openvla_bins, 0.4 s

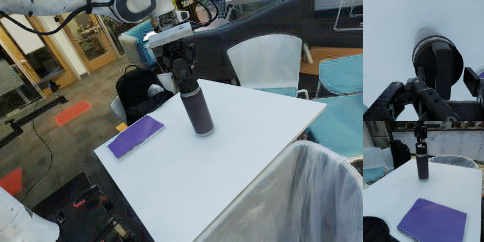R 7 -167 809, 32 80 51, -95 29 15, 57. Camera 563, -34 -78 -52

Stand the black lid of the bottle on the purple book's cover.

128 128 128 128 128 128 164
